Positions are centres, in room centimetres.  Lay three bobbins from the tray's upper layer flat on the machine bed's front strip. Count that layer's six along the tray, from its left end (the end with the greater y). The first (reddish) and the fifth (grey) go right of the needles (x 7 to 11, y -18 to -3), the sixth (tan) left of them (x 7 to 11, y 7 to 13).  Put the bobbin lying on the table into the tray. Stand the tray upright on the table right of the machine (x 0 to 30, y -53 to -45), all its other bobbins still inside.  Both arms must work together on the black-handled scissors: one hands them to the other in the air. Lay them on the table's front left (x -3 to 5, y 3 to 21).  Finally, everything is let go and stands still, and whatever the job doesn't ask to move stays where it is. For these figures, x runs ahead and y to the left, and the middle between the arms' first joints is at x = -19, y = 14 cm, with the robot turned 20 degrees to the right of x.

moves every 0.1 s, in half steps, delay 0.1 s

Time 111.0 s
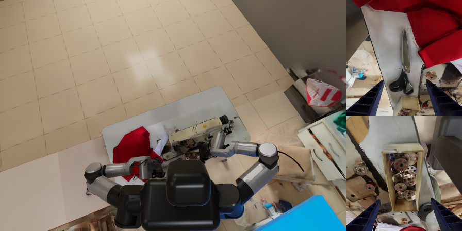C567 R539821310477597499504500400082e611717289 L478818289523597509464500593070e395748270

L494458499
L497484506
hold
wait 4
R494520501 L500500500500500500500
R490540501
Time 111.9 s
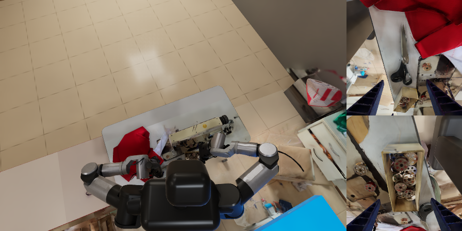C567 R538822311477597500503501400082e610719290 L477813289524597508464501593070e393745270

R488552497
R488554497
R490542497
R494528495
R496516498
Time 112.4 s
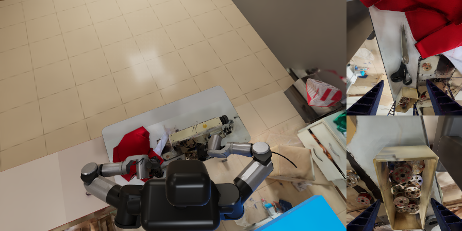C567 R536833311477597500503500400082e607725292 L477813289524597508464501593070e393745270

R496510496
R496504496500498500460
R498500496500498500460
R498500498500498500471
R498500496500498500480
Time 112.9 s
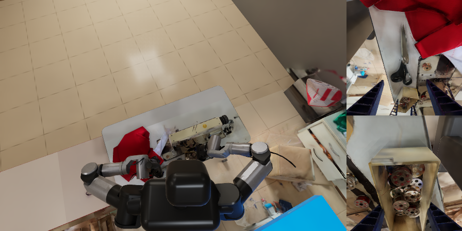C567 R536834311477597500504500400061e606726292 L477813289524597508464501593070e393745270

R498500496498498500480
R498500498498498500480
hold
hold
hold
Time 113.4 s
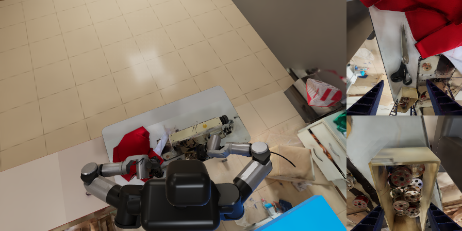C567 R536834310477597499504500400061e608725291 L477813289524597508464501593070e393745270

R510476499
R522450498500502500490
R562456506502506500490
R591476511502506500490
R613492513500510500490
R613496515500514500490
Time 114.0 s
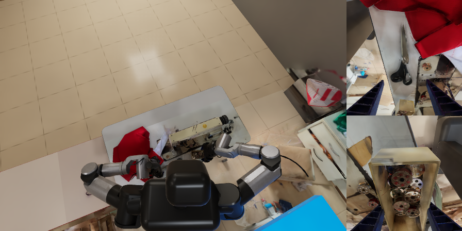C567 R552826312477597500501500400061e615717283 L477813289524597508464501593070e393745270

R615498519498522498490
R612498523498526500490e529488447
R614498531500532500490e525492450
R616500531500536498490
R611500535502540498490
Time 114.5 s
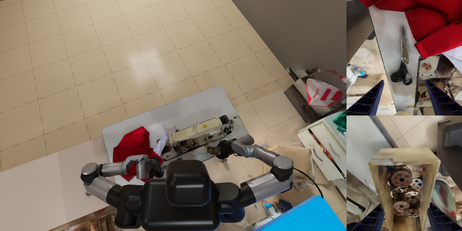C567 R583826319478597505475500403061e622713271 L477813289524597508464501593070e393745270

R613500537502544500490
R613500535500544500490
R615500537500546498490
R613498539500548498490e506520484
R615498539500550498490e505528486
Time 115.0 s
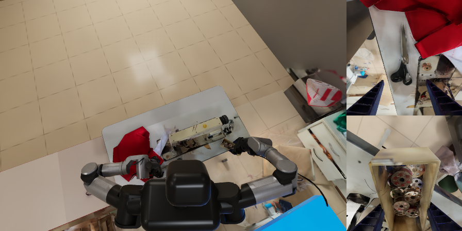C567 R608826327482597513442500419061e624713267 L477813289524597508464501593070e393745270

R599500538500556500490
R585500536500558500490
R567502535500558500490
R557502536502558500490
R544504544502554500490
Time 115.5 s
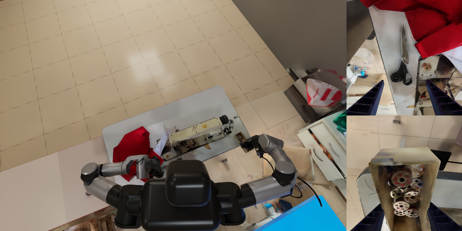C567 R629827337491597521407499463061e623719269 L477813289524597508464501593070e393745270

R537506552500554498490
R512508565500534498490
R493510572502514500490e474546544
R481514569502506500490e467550545
R482514563
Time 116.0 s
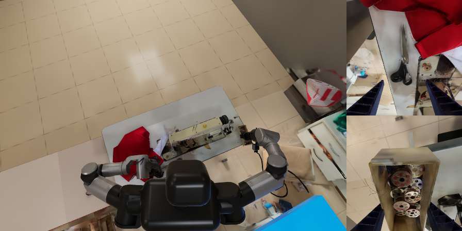C567 R630830352496598521401500484061e617726278 L477813289524597508464501593070e393745270

R488516541
R498518524
R503514506
R500506504
R502500502500502502517
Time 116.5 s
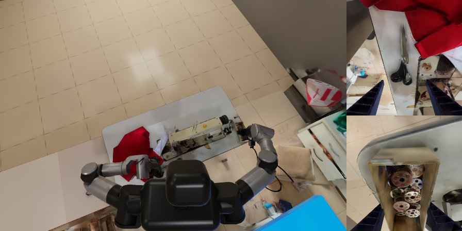C567 R629834357497597522401501484061e613732283 L477813289524597508464501593070e393745270

R500500500500500502517
R500500500502500500514
hold
hold
hold
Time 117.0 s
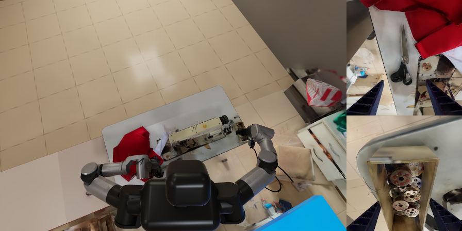C567 R628834357496597522401500484077e614731282 L477813289524597508464501593070e393745270

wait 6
R500476496
R501454490
R503428486
R498416484
R497422486
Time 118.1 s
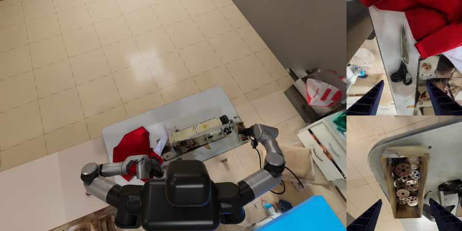C567 R630821353497597523401500485077e618723278 L477813289524597508464501593070e393745270

R495438487
R497468494
R498488500
R496500502
hold
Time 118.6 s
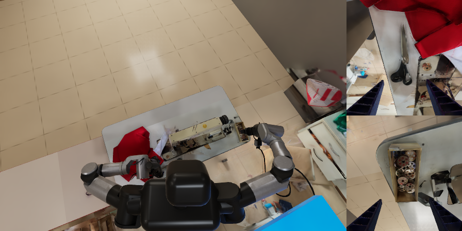C567 R629813352496597522401500484077e621715273 L477813289524597508464501593070e393745270

hold
hold
hold
hold
hold
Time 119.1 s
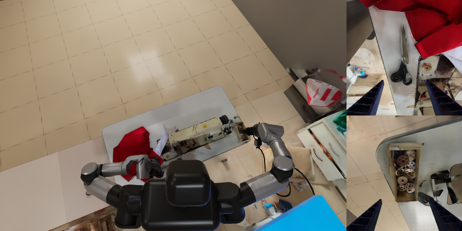C567 R629813352496597523401500484077e621715274 L477813289524597508464501593070e393745270

hold
hold
hold
hold
hold
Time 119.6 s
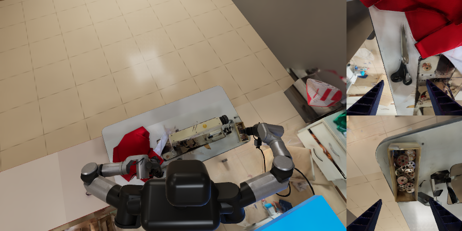C567 R629813352496597523401500484077e621715274 L477813289524597508464501593070e393745270

hold
hold
hold
hold
hold
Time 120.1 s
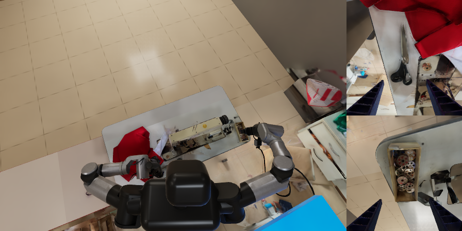C567 R629813352496597523401500484077e621715274 L477813289524597508464501593070e393745270

done
